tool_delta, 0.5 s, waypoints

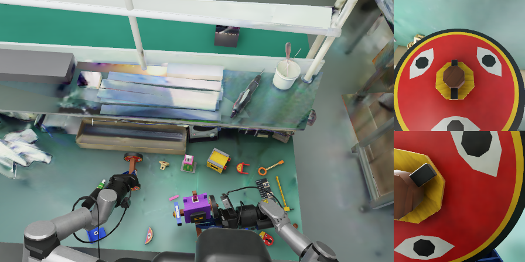R 33 1146 157, -99 -4 -14, -12 76 63, 21. L -278 1213 397, 15 69 71, -98 22 -1, 22. Camera 1356, 2 89 45, 100 -2 0

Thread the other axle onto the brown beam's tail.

R500496500501502478485 L457415423541505480485
